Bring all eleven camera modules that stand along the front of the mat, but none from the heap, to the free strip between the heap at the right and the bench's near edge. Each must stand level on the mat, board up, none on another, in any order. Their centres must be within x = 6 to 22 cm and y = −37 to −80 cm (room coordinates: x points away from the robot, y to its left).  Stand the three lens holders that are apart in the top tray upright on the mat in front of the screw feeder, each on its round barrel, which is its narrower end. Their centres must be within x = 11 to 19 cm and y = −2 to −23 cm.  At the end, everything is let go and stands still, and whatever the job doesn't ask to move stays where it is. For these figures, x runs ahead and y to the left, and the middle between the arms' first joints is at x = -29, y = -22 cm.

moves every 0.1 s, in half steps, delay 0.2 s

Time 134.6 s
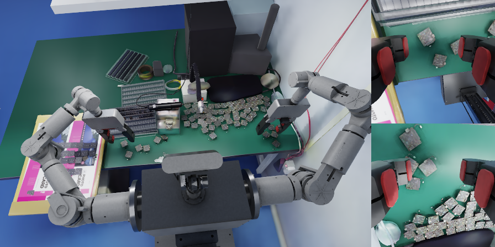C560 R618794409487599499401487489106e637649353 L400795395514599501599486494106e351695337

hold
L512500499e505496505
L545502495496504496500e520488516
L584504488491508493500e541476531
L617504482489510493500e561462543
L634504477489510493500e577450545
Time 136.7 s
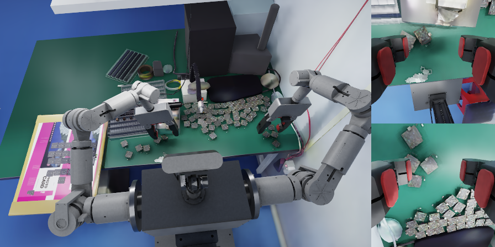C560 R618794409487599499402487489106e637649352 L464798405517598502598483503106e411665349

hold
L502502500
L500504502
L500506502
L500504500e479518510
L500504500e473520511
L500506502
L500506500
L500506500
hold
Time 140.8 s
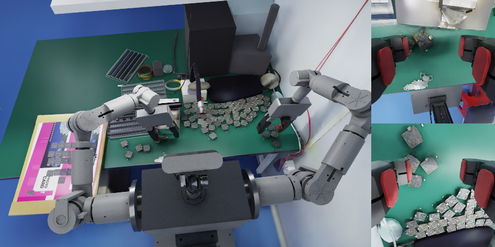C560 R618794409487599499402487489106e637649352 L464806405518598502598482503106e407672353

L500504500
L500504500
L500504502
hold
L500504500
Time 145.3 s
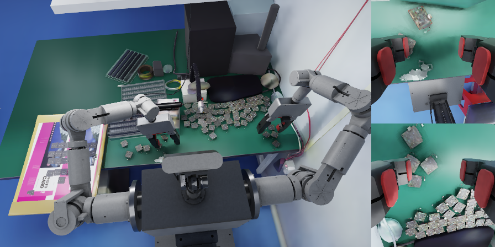C560 R618794409487599499402487489106e637649352 L465808395518598502598482502106e404666350

L500498496
L500500496
L500500496
hold
hold
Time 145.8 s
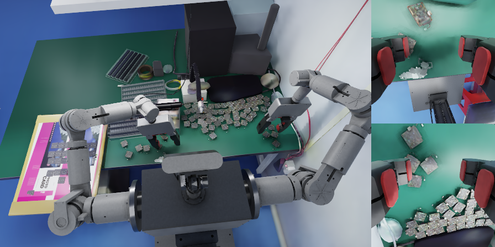C560 R618794409487599499402487489106e637649352 L466808393518598501598482502106e404666350

hold
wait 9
L500488500
L500476500
L498462500500492502500
L496452500498486504500
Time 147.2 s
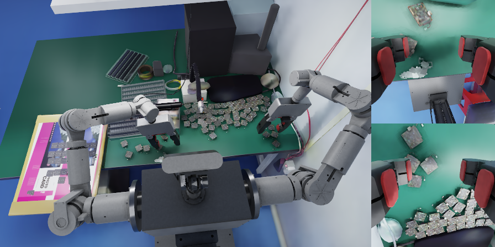C560 R618794409487599499402487489106e637649352 L465806393517598502598483502106e404664349

L486462500495478507500
L474476497495470509500
L474488499495468509500
L478498499495470509500
L488502499497480506500
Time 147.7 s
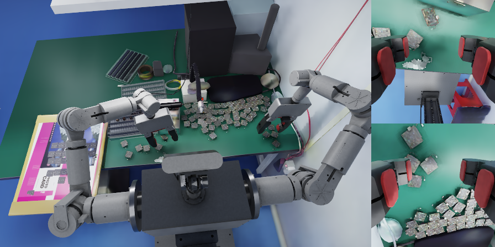C560 R618794409487599499402487489106e637649352 L461797394511599502596489525106e407659347

L488504499498482504500
L486504500497480506500e505510505
L486502498497480508500e505514507
L488502501497482506500
L488504499497482506500
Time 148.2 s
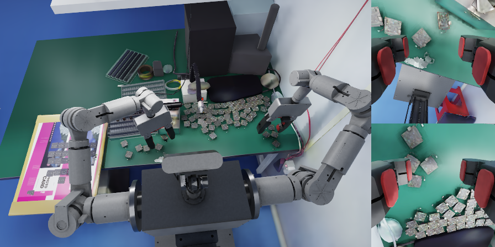C560 R618794408487599499402487489106e637649352 L457798394505600500589495544106e411659347

L488502499498484504500
L490502497498486504500
L494502499498492504500
L494500499498492502500e497514508
L492502497498490502500e493512507
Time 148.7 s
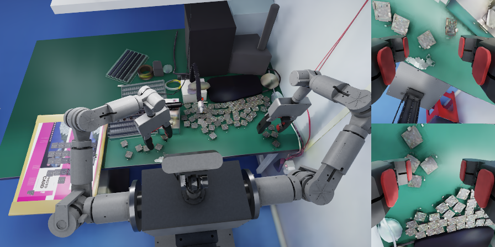C560 R618794408487599499402487489106e637649352 L455798394501600499583500556106e413661347

L494502499500490504500
L494502499500492504500
L494500499498492502500
L494500499498492502500
L494502497498494502500
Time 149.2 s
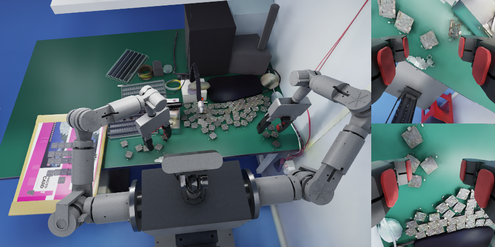C560 R618794408487599499402487489106e637649352 L453798394499600498578502562106e414663348

Le493510505
L496500500500496502500
L496502500500494504500
L496502500500492502500
L496500500498492502500
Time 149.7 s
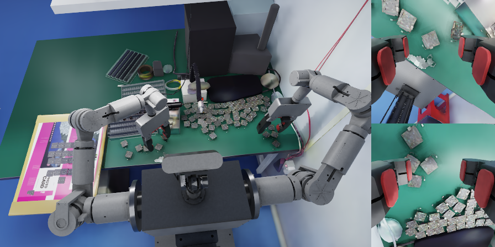C560 R618794408487599499402487489106e637649352 L452799394498600497574504567106e414665349

L494500501498494502500
L494500499500494502500e495510505
L494502497500494502500
L496502500498494502500
hold
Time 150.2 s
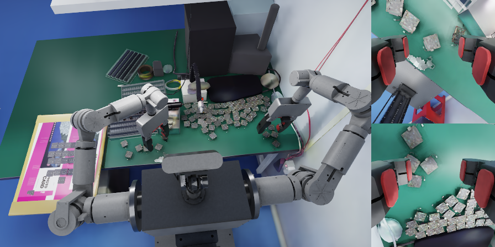C560 R618794408487599499402487489106e637649352 L452799393497600495570506571106e415666349

hold
hold
hold
hold
hold
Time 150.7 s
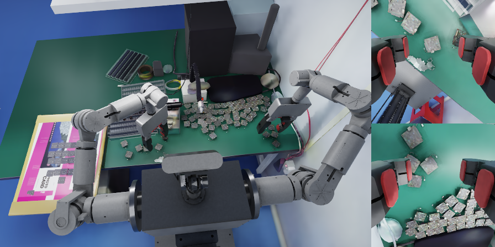C560 R618794408487599499402487489106e637649352 L451799394496600495569506573106e415667350

L500510496
L501520492
L503524494
L502524500
L500522502
L500522500
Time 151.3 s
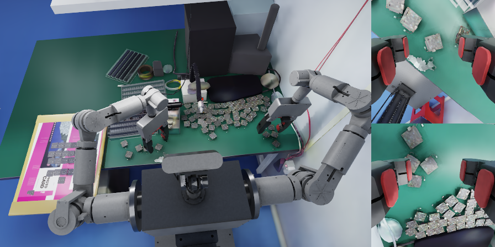C560 R618794408487599499402487489106e637649352 L451803392496600494568507573106e415668350

L500518498
L498512498
L495506495e481502504
L491502491e477498503
L489500491
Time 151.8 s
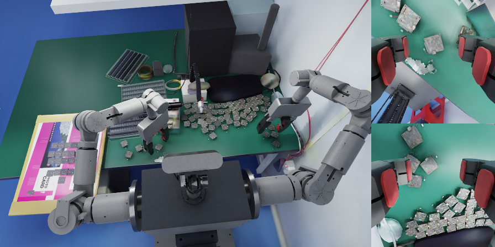C560 R618794408487599499402487489106e637649352 L450808391496600494569507572106e414670351

L491500491
L491500491
L491498491
L495478495
L498460500
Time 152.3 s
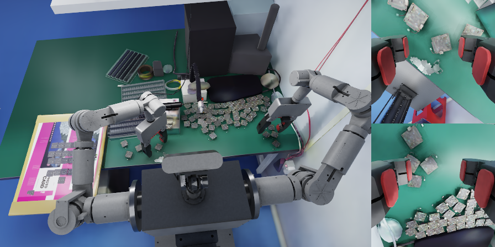C560 R618794408487599499402487489106e637649352 L448808388496600494569507572106e411668351

L506454501
L512454501
L508474501
L504494498
hold
